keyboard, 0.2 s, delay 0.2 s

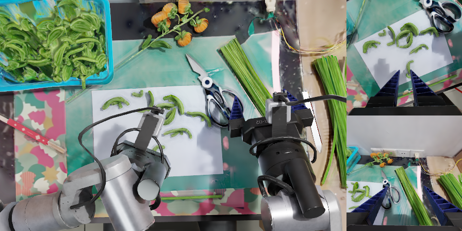R 185 921 90, -13 59 80, 99 1 14, 103. L -59 966 -28, 11 96 26, 94 -1 -35, 31. Camera 1020, 0 100 5, 100 0 0

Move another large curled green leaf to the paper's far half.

L> d2 f1 s3 q2
